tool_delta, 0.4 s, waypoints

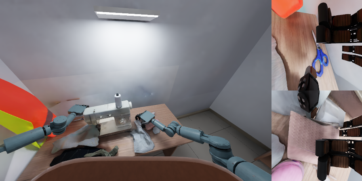R 53 684 446, -4 99 -14, 27 -13 -95, 78, tips -68 -61 115, -101 -165 116, -65 -154 116, -14 -82 62, 5 -92 53. L -528 632 512, -20 97 -12, -45 2 89, 98, tips -75 61 115, -98 173 112, -73 185 109, -12 82 59, 8 92 54. Base. Camera 711, 0 55 84, 100 1 0

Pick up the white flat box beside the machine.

R487497487500501499494t499501500i500500500m500500500r500500500 L500500500500500500503t500500500i500500500m500500500r500500500l500500500 B500500500
